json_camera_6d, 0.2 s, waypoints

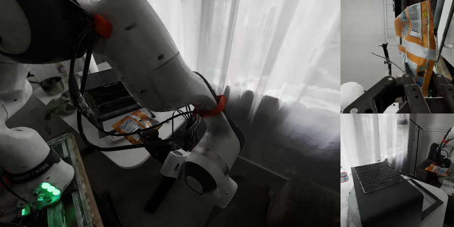R -110 75 573, -77 -40 49, 1 76 64, 22. Camera 565, -7 -78 -63
{"arm": {"position": [-0.110, 0.075, 0.573], "rotation": [0.639, -0.503, 0.582, 0.013, 0.764, 0.645], "gripper": 0.022}}

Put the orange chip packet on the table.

{"arm": {"position": [-0.099, 0.141, 0.613], "rotation": [0.638, -0.516, 0.572, 0.008, 0.747, 0.665], "gripper": 0.022}}
